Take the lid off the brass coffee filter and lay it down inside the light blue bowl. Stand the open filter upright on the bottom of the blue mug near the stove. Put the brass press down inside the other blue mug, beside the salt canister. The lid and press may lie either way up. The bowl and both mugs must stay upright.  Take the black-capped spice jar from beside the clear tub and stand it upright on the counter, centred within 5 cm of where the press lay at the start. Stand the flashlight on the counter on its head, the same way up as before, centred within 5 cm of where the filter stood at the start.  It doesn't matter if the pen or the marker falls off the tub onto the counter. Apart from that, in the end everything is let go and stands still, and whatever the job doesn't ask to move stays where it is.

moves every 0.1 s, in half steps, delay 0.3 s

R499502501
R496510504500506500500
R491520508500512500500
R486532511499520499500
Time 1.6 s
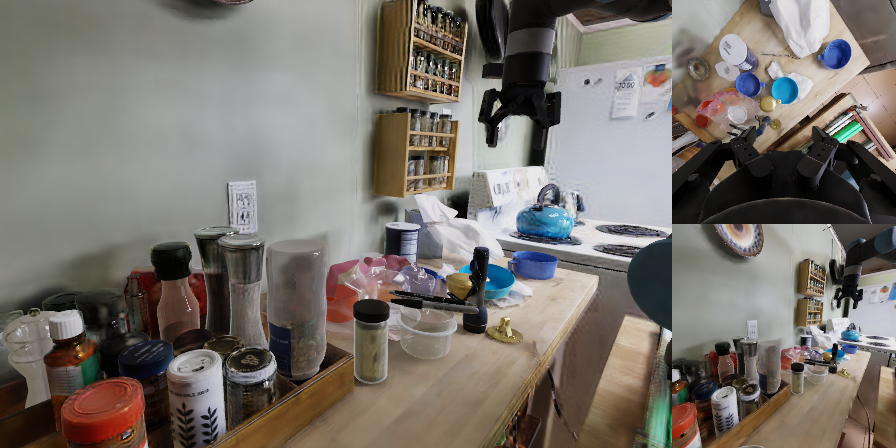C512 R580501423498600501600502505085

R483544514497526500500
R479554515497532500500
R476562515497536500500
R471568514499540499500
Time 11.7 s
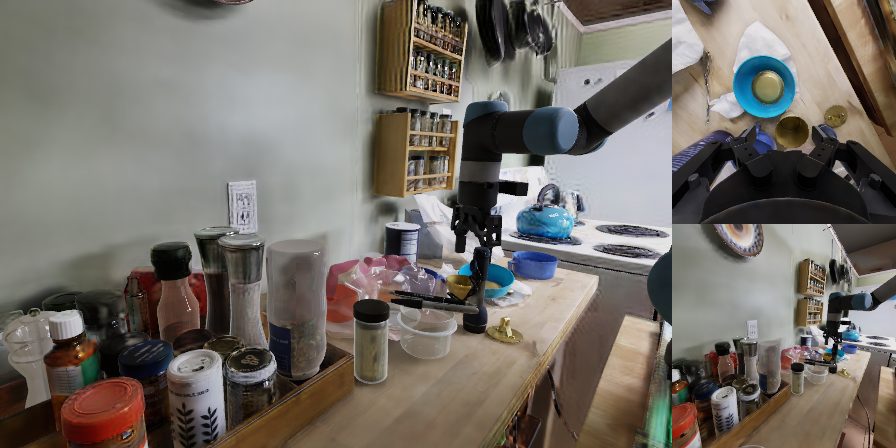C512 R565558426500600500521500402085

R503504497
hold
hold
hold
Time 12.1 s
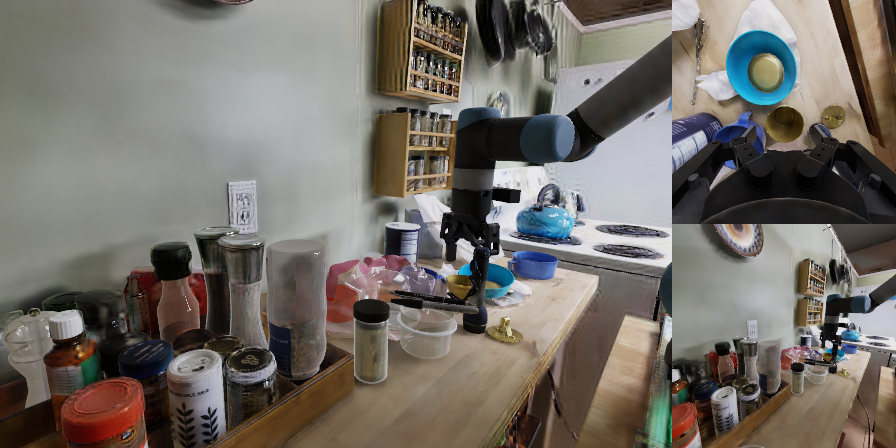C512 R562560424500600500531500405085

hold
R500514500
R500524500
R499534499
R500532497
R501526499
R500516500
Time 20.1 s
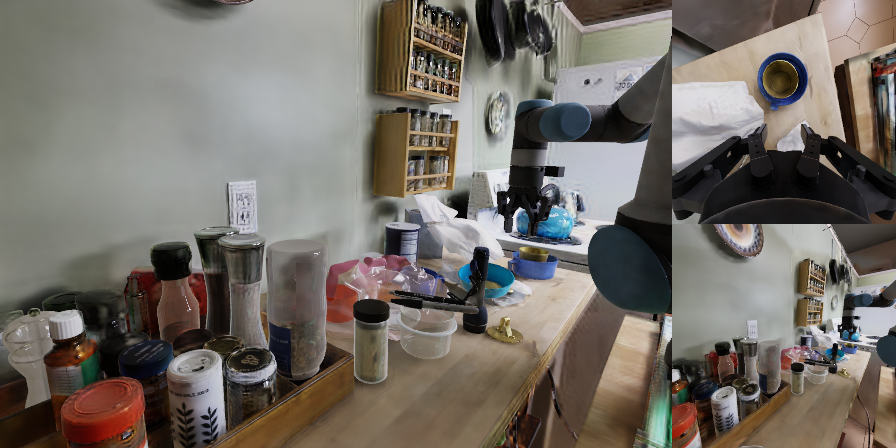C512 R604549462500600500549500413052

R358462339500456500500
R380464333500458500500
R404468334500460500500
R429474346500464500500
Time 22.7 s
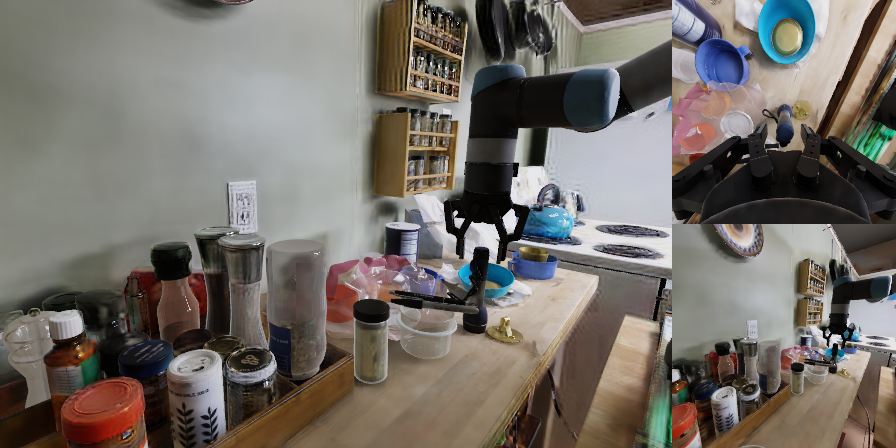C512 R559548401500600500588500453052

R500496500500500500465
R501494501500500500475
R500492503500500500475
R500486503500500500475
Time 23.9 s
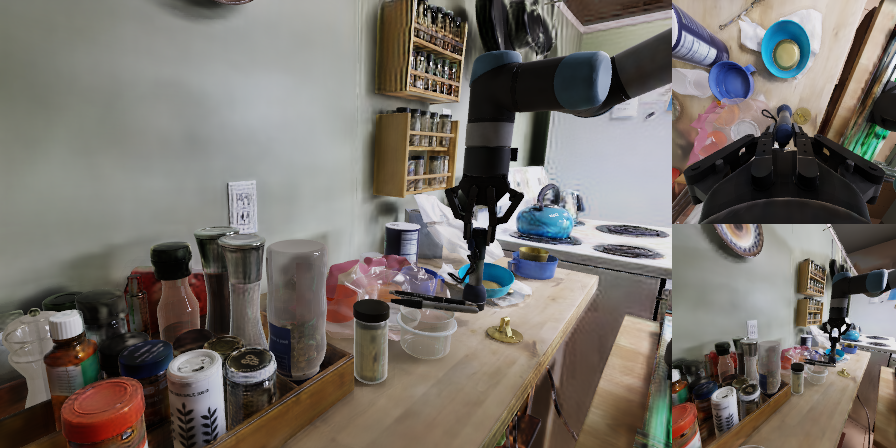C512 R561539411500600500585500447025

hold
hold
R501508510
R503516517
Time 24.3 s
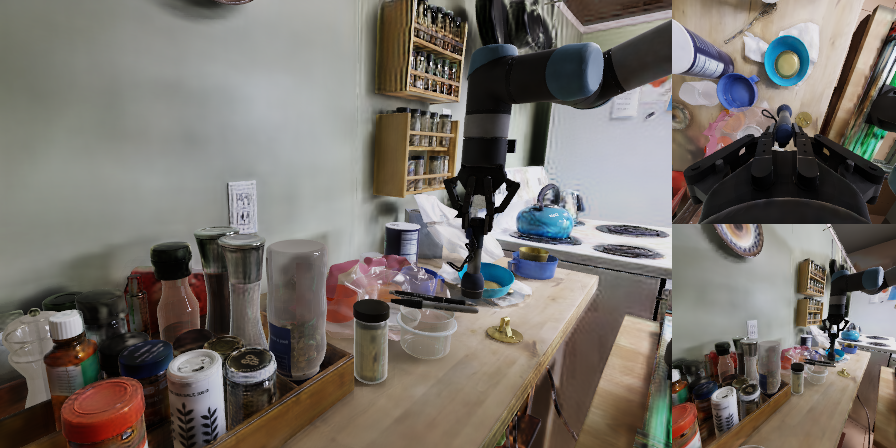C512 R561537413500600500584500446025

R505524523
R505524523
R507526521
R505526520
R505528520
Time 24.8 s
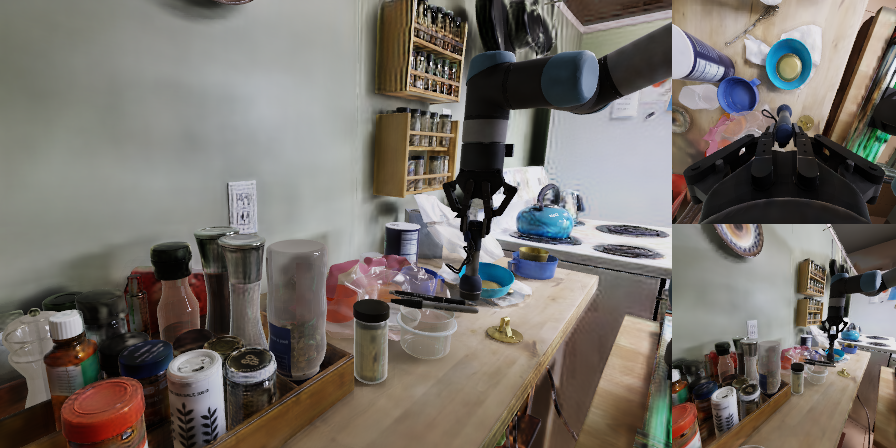C512 R562540417500600500584500446025

R503520514
R501520507
R501520501
R501520499
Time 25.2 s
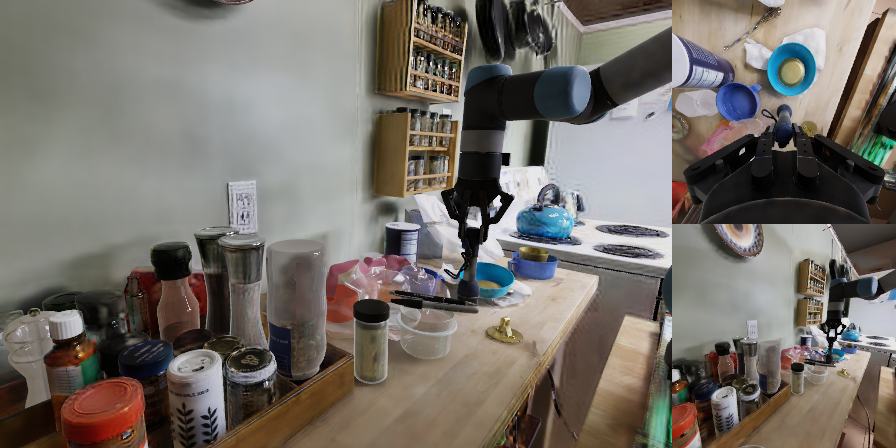C512 R563544420500600500584500446025

R501516499
R501508499500500500523
R501506499500500500523
R501502499500500500523
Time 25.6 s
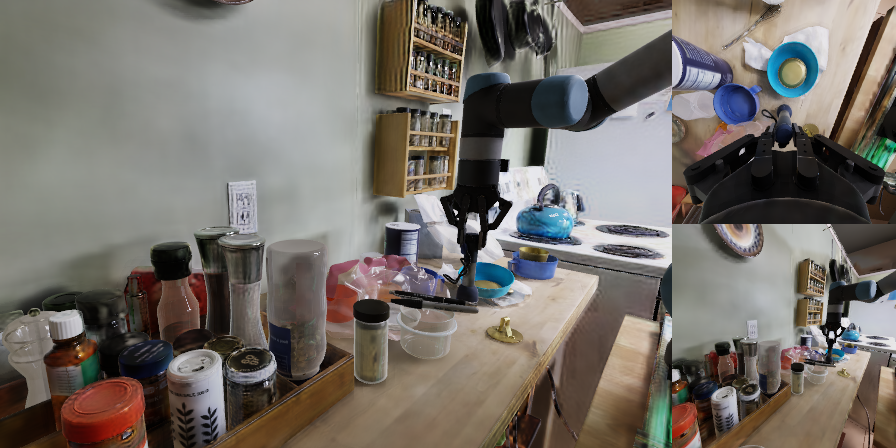C512 R563547421500600500584500446025

R501500499500500500515
R500482500
R500464500
R500430500
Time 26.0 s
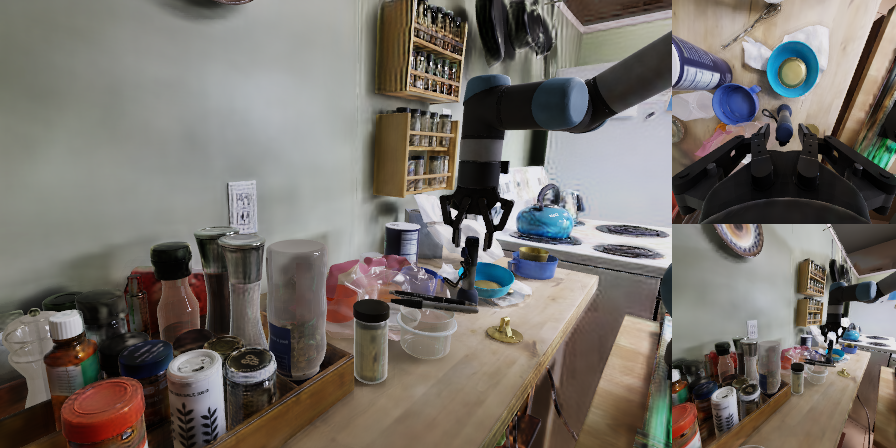C512 R563547421500600500584500446048

R501408499
R506414475500500500492
R514436451500500500492
R518452432500500500493
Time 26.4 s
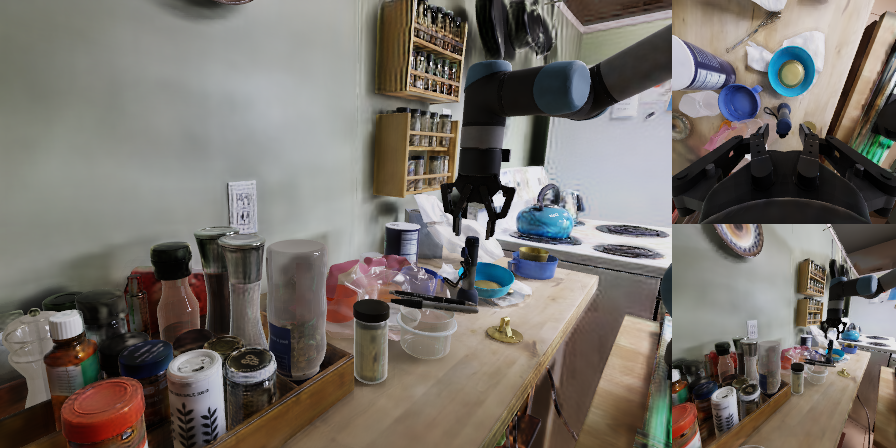C512 R563539420500600500584500446048

R518452432
R511470456
R502486482
R499500499
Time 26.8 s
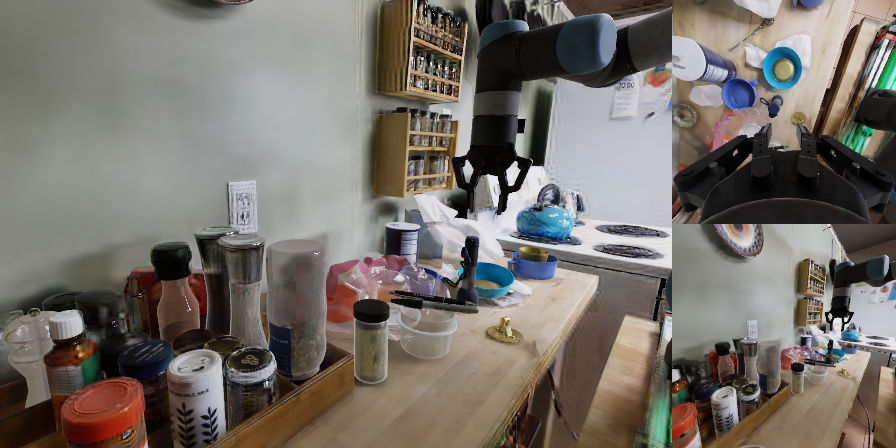C512 R565527412500600500584500446040

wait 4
R499512499
R496544496
R496588487500498500500
R499626476
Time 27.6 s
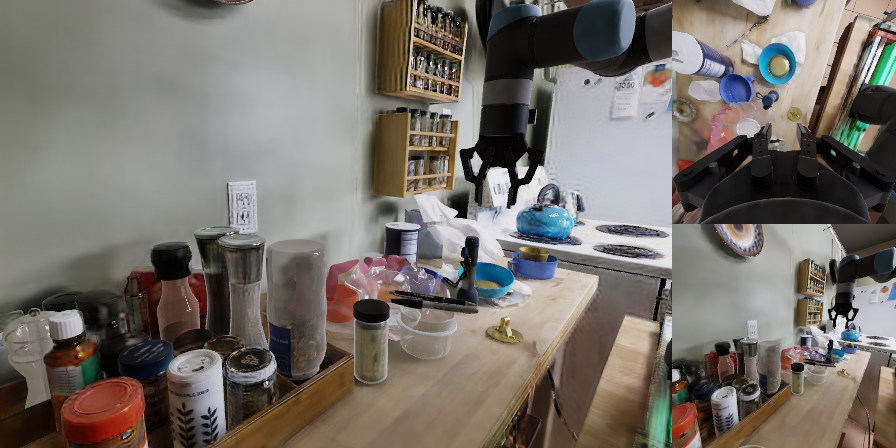C512 R566524408500600500584500446040

R506646463
R512646452
R521630447
R521604449
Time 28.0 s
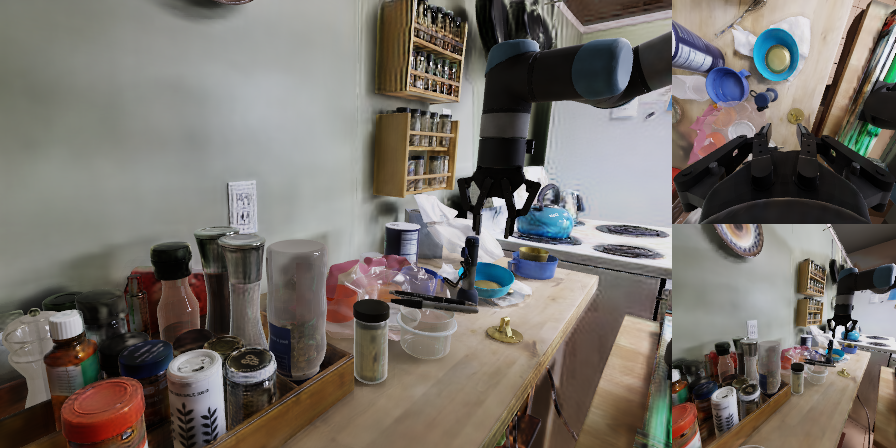C512 R566544404500600500585500447040

R518568464
R507530482
R503508494
hold
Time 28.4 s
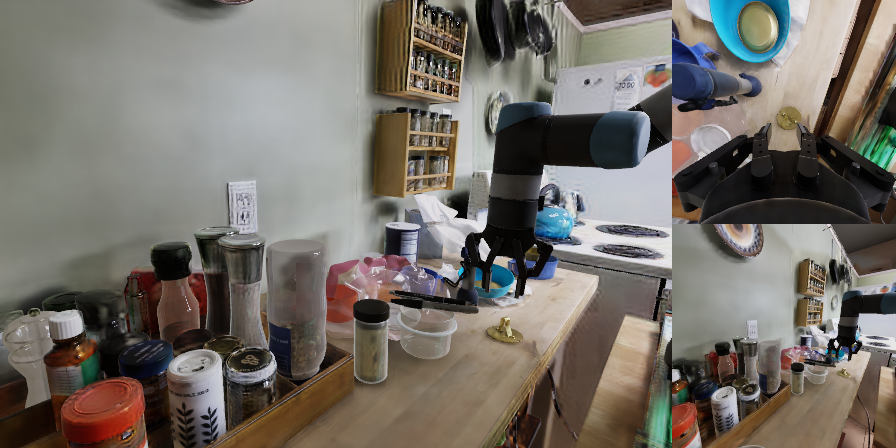C512 R569564396500600500585500447040

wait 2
R501506499499512499500
R503510497499524499500
R504514499500534500500
R504514499500536500500
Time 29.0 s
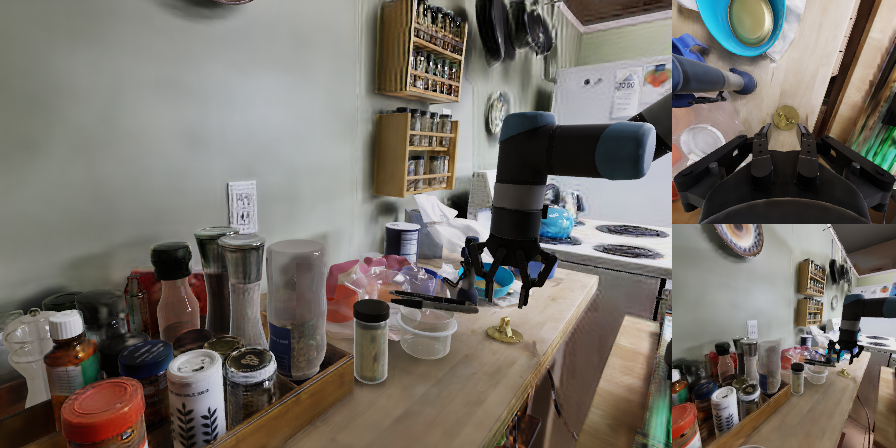C512 R569565395500600500584500446040

R504514499500536500500
R503514497500536500500
R501522499500522500500
R501528501500510500500
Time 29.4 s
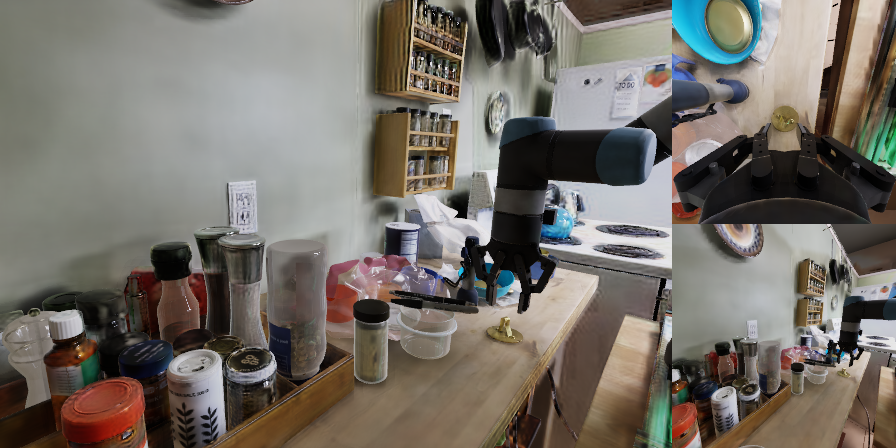C512 R570567395500600500569500428040

R501534501
R501534499
R501524499
R501514499
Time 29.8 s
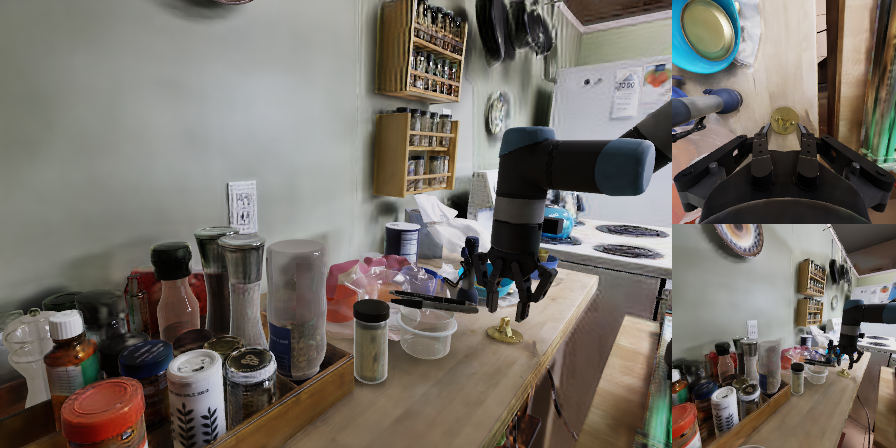C512 R570571395500600500562500422040

R500508500
R500506500500500500460
R500504500500500500460
R503500500500500500462
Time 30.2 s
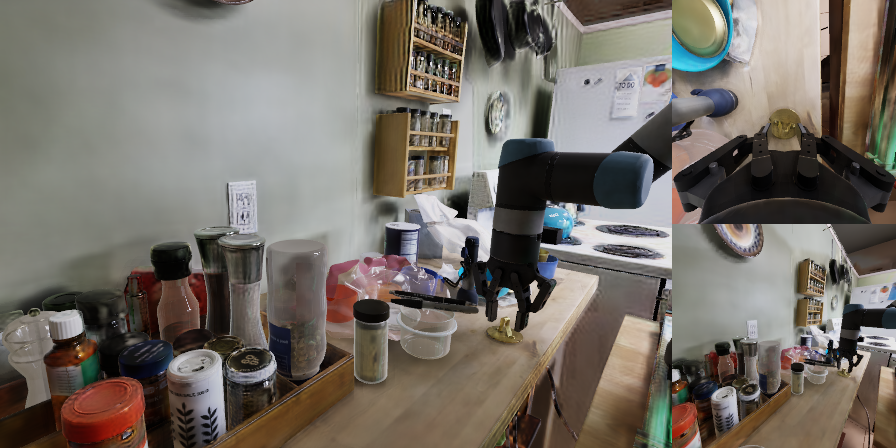C512 R570575395500600500562500422040

R503500500500500500478
R501498499499500499483
R500500500499500499483
R500498500500500500483
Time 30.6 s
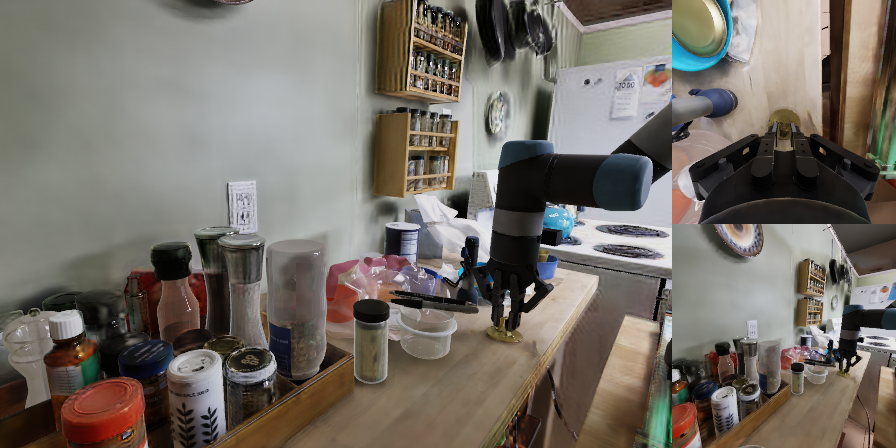C512 R570575395500600500562500422017

hold
hold
hold
hold
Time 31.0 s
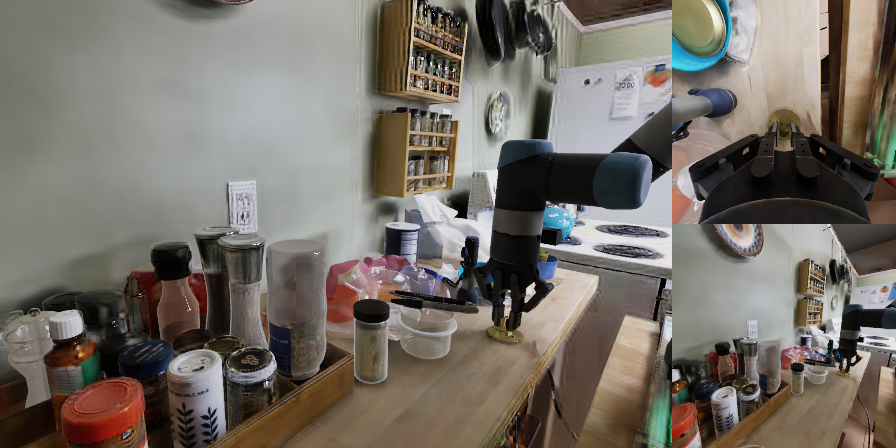C512 R570575395500600500562500422017

R500474500
R500448500
R467430521500492500490
R434432539500482500490
R411432552500474500490
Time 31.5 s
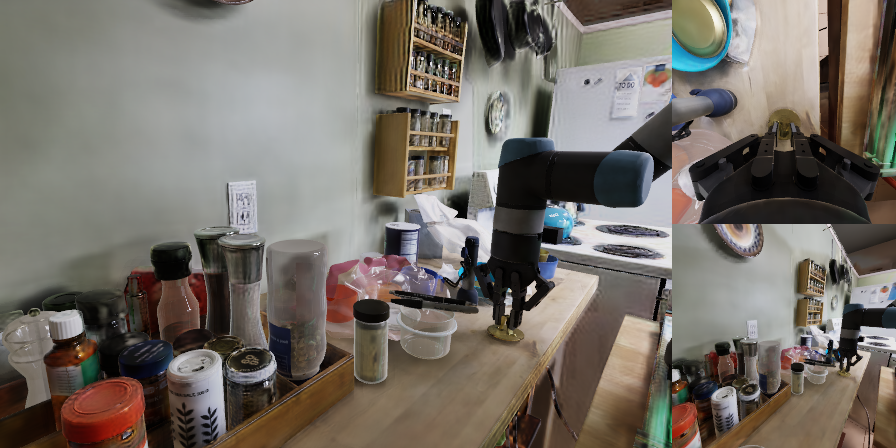C512 R570571395500600500562500422017

R414432549500474500490
R414432549500474500490
R413434548500474500490
R443458530500482500490
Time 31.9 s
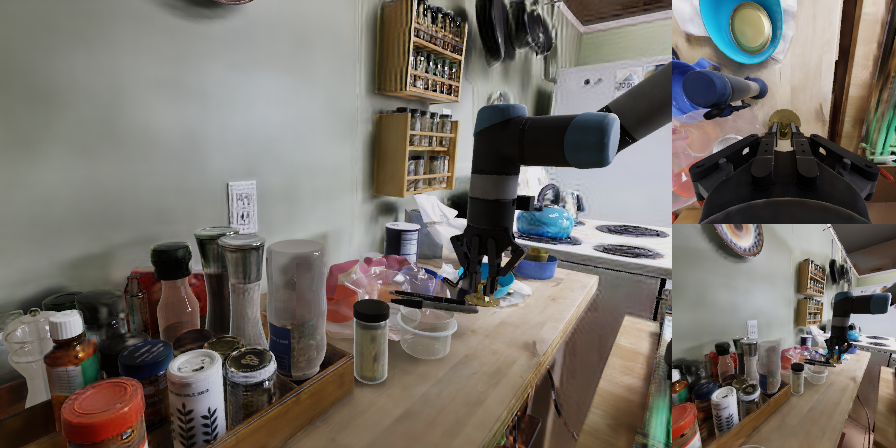C512 R557558403500600500572500430017

R476484512500492500490
hold
hold
R498500513500498500490
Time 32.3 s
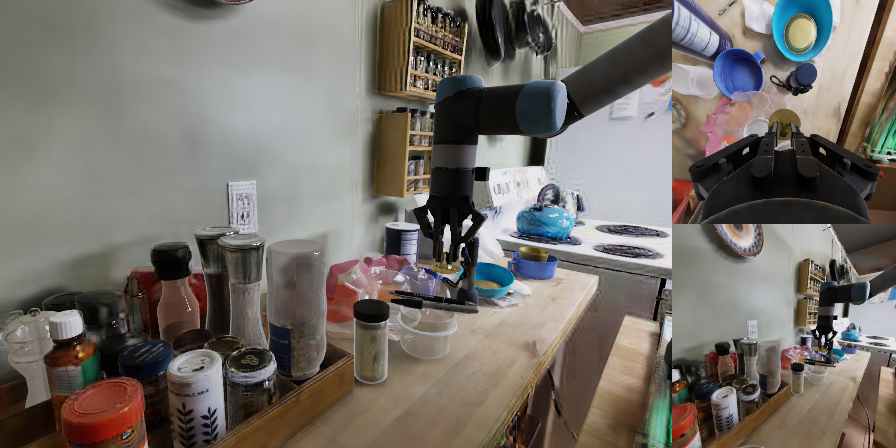C512 R546550409500600500579500439017

R491500551500490500490
R481498599500480500490
R478500638500472500490
R485504651500470500490
R493508637500472500490
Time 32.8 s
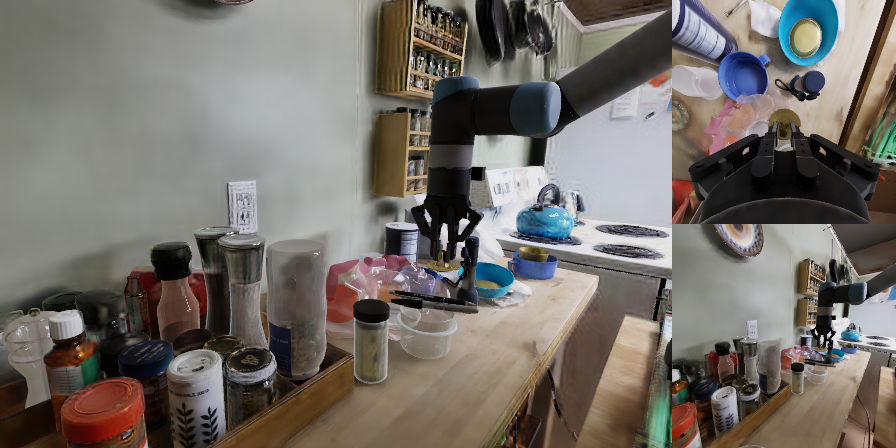C512 R545550417500600500583500444017

R500508595500482500490
R502504545500492500490
R501500513
hold
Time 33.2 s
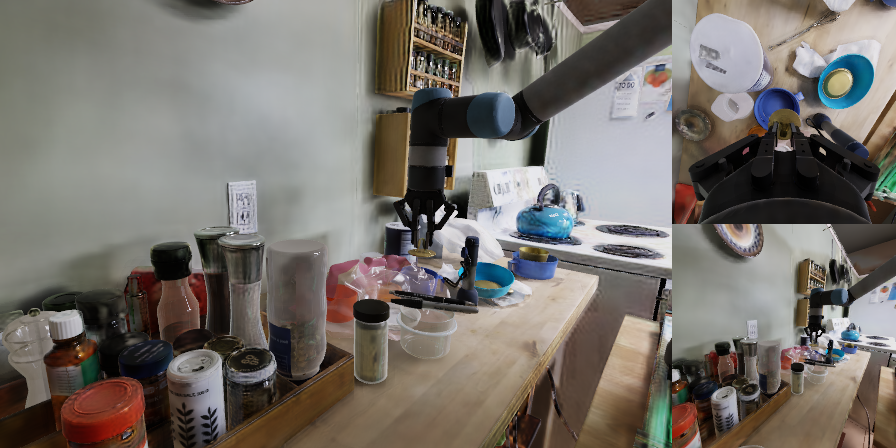C512 R543551441500600500591500459017

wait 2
R499512501
R499524501
R499534499
R500534497
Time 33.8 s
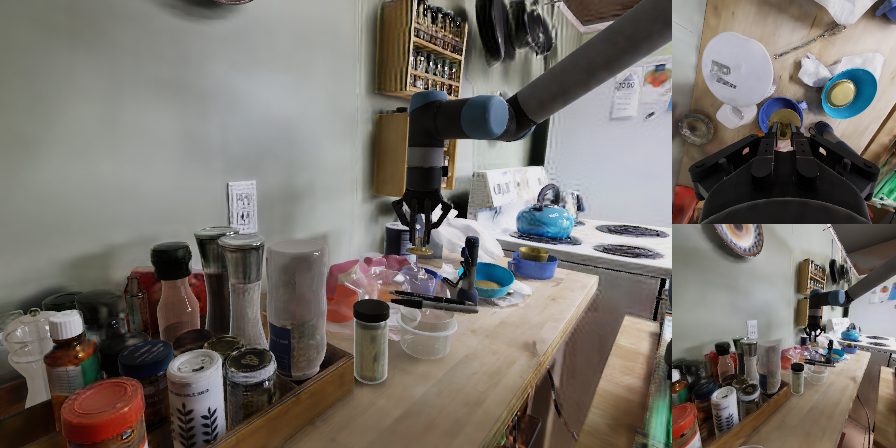C512 R543551442500600500591500460017

R500534497
R500534497
R499536496
R499536496
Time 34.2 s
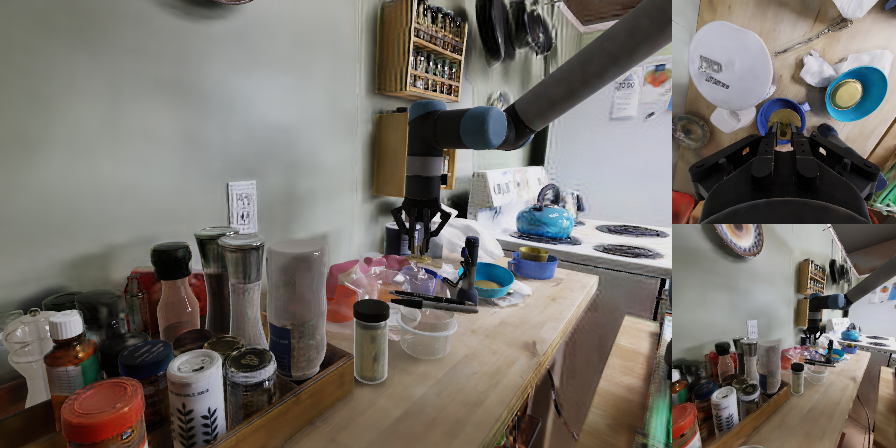C512 R543557443500600500591500459017

R500536497
R500536497
R501536496
R501536496
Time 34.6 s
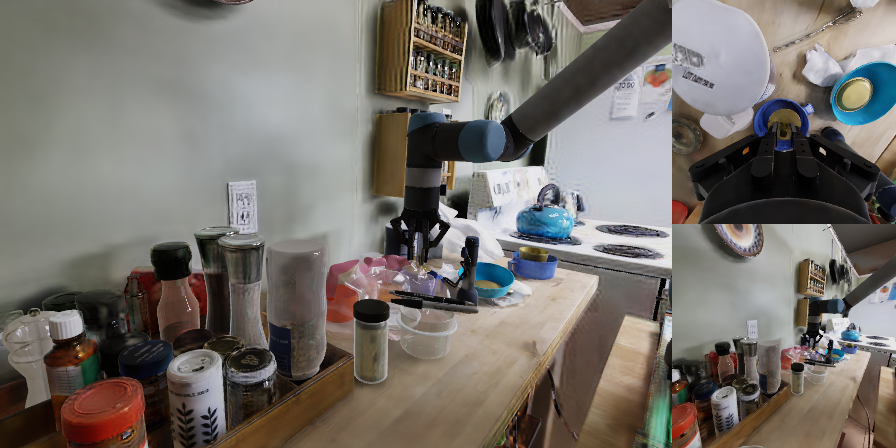C512 R542562443500600500591500459017

R501536496
R500536497
R500536497
R500526497
